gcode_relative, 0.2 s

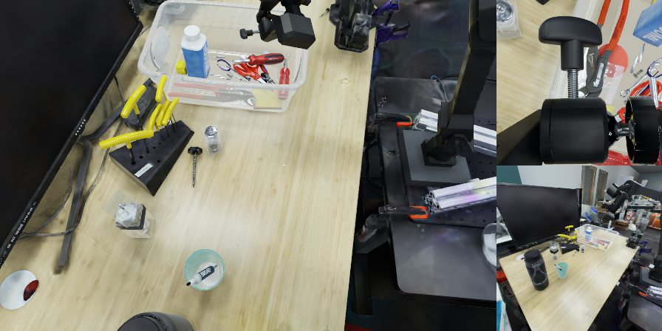R 431 -97 294, 44 -7 -89, 23 -95 19, 47. Camera 429 404 701, 3 -45 -89, -100 -7 0

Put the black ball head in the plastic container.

G91 G1 X1.1 Y-9.8 Z-11.7 A0.1 B1.7 C-1.3 S2.6
